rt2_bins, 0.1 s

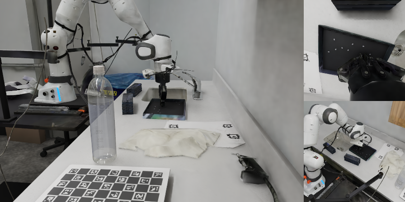R 560 -64 24, -1 -1 -100, -19 98 -1, 17. Camera 635 -1264 387, -10 95 -28, 99 11 -1

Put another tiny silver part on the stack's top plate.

0 128 128 128 128 128 128 204
